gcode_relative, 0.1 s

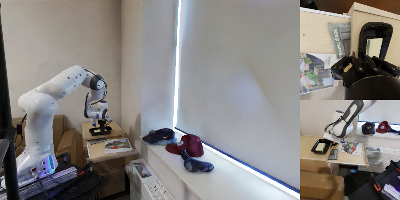R 653 240 23, 20 26 -94, 56 76 33, 28. Camera -380 -806 543, 88 45 -13, 45 -89 2

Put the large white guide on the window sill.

G91 G1 X1.4 Y-11.4 Z1.2 A-0.1 B1.1 C-3.6 S58.3
